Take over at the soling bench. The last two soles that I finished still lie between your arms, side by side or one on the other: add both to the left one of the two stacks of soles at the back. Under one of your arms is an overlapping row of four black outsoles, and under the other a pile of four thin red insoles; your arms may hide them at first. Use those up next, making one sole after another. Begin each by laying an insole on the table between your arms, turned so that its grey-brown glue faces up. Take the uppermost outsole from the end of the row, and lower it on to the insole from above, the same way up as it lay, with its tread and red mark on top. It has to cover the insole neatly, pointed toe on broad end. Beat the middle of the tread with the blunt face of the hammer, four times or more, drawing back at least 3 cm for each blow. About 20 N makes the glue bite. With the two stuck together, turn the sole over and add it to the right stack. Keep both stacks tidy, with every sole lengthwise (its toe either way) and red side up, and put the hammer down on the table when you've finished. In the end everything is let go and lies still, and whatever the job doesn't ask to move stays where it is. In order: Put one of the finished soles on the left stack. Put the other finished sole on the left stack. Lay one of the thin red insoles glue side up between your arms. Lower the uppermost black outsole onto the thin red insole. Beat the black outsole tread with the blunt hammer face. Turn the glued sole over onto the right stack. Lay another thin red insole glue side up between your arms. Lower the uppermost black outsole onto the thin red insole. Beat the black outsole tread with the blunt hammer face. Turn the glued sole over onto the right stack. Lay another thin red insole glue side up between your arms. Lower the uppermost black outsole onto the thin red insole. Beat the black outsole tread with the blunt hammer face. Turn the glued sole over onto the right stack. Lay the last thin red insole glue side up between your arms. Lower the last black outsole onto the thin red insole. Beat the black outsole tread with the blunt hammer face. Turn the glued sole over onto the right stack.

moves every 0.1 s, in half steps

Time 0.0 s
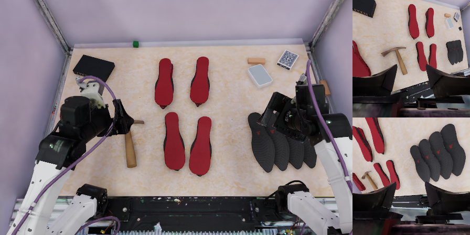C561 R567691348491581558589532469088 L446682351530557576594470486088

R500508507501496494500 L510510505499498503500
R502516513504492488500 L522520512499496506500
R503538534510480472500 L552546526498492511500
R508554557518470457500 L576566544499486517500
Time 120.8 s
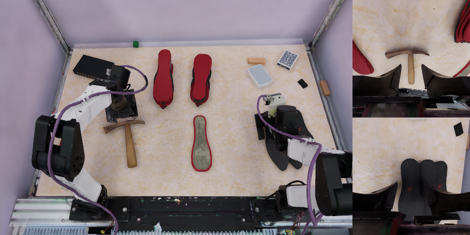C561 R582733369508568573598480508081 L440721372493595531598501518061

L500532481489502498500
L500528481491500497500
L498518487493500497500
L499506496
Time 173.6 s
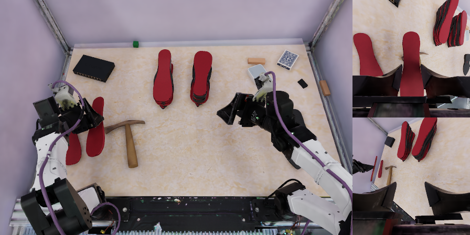C561 R533693364444542572577559526087 L421707365527562574589455505055

R456476495480502590500 L680462469495500420490
R460472497480504590500 L674454478499498422490
R461472499481504589500 L669446485502498422490
R466470499481506589500 L665442490504496421490
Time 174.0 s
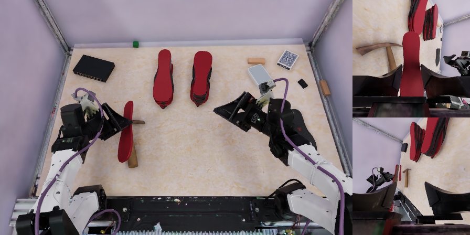C561 R528693363435529570553584514087 L445705359548553570572431503055

R468466499483506587500 L660436496505494423490
R468460499485506586500 L654432502505488423490
R460454497490506576500 L650424510508484424490
R452452493495504565500 L647416517508482421490
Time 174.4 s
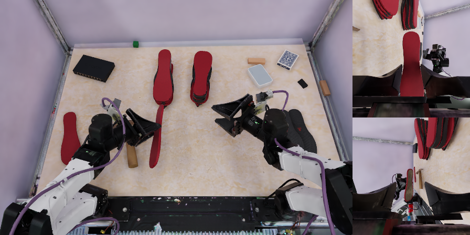C561 R522695364430513570516599497087 L476702352569534564543410502055

R446450494502504547500 L638412522511480421490
R450456499506508532500 L632406526513478420490
R463466502508510519500 L597402528516476430490
R476470506509510513500 L566392528518476436490
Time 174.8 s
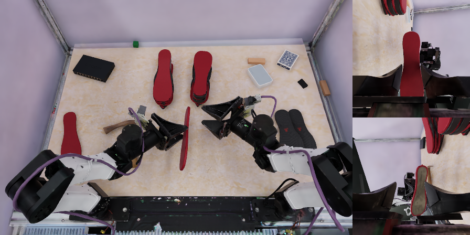C561 R513693362428506569503600495087 L498703350575520563521403506055

R492472513509510511500 L525392531519478449490
R499472513510510508500 L505408530517480460490
R501474509509506506500 L499430524513484472490
R501476504509504506500 L499446517509488480490
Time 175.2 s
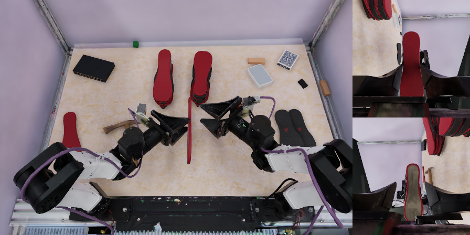C561 R512692363430504571502600496087 L500695353572507569507400502055

R499476503509504506500 L500460512506492487490
R499478503506504506500 L501464509504494488490
R499482503505502504500 L503468508505496490490
R501488502 L503470505506496491490
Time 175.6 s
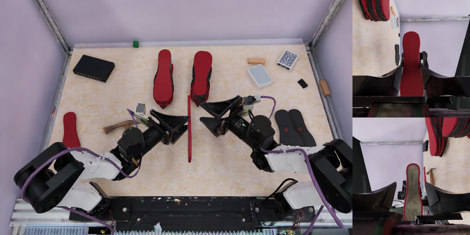C561 R512690363431502572500600498087 L499693354571504571504400501055

R500490500 L503476505506498494490
R502494499 L502482503
R502496499 L502488503
L501494502
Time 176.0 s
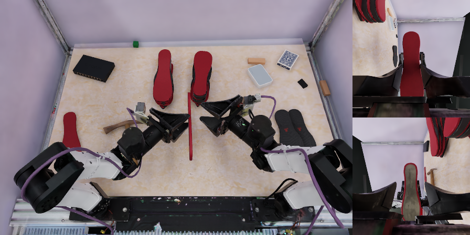C561 R512690363431501572500600499087 L500691355570501571502400499055

hold
hold
hold
hold
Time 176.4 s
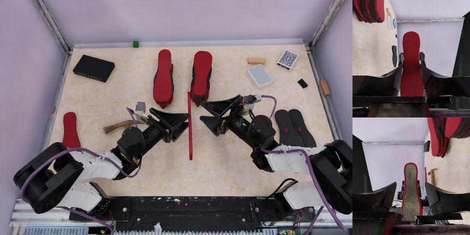C561 R512689363431500572500600499087 L500690355570500571501400499055

hold
hold
R499504498
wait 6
R487502502500500500493
R475502502500498500493
R475502502500498500494
R473502506
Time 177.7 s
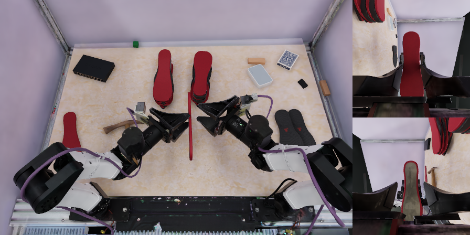C561 R509689363429501570500600499081 L500690355570501571502400499055

R478502507
R477500508
R479498509503502501500
R485496510
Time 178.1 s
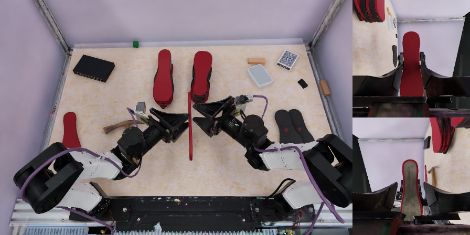C561 R506689363429501570500600498081 L500690355570501571502400499055

R485496510
R484498508
R485498507
R491498508
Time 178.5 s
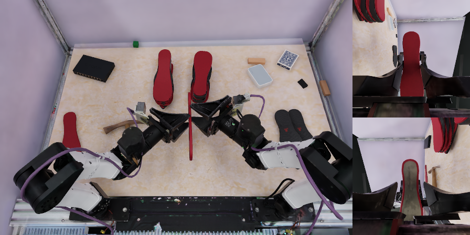C561 R504689363428501570500600498081 L500691355570501571502400499055

R493498507
R495498508
R494500506
R497498507
